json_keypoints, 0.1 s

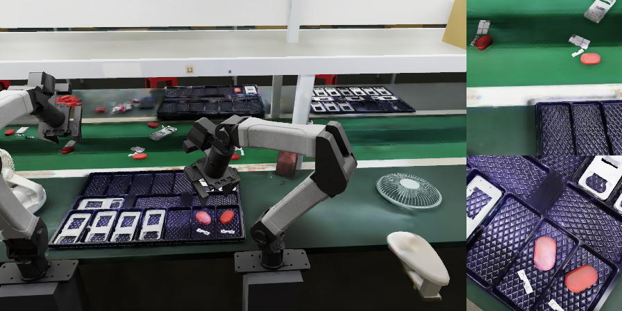R 121 -162 124, 39 26 -88, 57 -82 1, 74. L 338 302 217, 74 -3 -67, -3 -100 1, 73. Camera -635 -169 677, 88 -5 -48, -6 -100 0
{"right": {"points": [74.4, -192.9, 230.3, 94.2, -123.5, 123.6, 148.2, -200.5, 124.9]}, "left": {"points": [248.8, 305.5, 297.6, 336.2, 255.8, 217.3, 338.9, 348.8, 216.5]}}

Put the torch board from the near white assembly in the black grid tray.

{"right": {"points": [80.6, -187.7, 253.1, 111.5, -121.1, 147.3, 151.0, -205.6, 146.8]}, "left": {"points": [248.8, 305.5, 297.5, 336.2, 255.8, 217.2, 338.9, 348.8, 216.4]}}
